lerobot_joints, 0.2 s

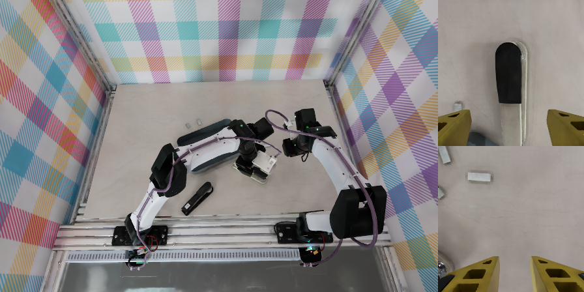R joints 6 76 58 -50 0 -7, 295 -277 124, 36 3 -93, 22 -97 5, 23. L joints -58 128 117 -65 10 65, 239 -130 102, -3 -30 -95, -83 54 -14, 60. Camera -164 2 951, 50 0 -87, -1 -100 -1
{"right_j1.pos": 5.7, "right_j2.pos": 75.9, "right_j3.pos": 57.7, "right_j4.pos": -50.4, "right_j5.pos": 0.0, "right_j6.pos": -7.3, "right_grip.pos": 24, "left_j1.pos": -57.8, "left_j2.pos": 128.1, "left_j3.pos": 117.5, "left_j4.pos": -65.1, "left_j5.pos": 10.4, "left_j6.pos": 65.2, "left_grip.pos": 64}

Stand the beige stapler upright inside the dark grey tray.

{"right_j1.pos": 5.7, "right_j2.pos": 75.7, "right_j3.pos": 57.7, "right_j4.pos": -50.6, "right_j5.pos": 0.1, "right_j6.pos": -7.3, "right_grip.pos": 25, "left_j1.pos": -57.9, "left_j2.pos": 128.8, "left_j3.pos": 117.8, "left_j4.pos": -64.5, "left_j5.pos": 11.2, "left_j6.pos": 65.3, "left_grip.pos": 64}
